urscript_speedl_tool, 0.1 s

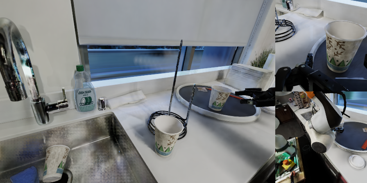R 485 241 517, -86 30 40, 42 -2 91, 85. Camera 352, 2 41 91, 100 -5 0

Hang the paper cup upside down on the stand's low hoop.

speedl(in_tool([0.000, 0.000, 0.000, 0.00, -0.06, 0.01]), a=5)
rq_move(0)
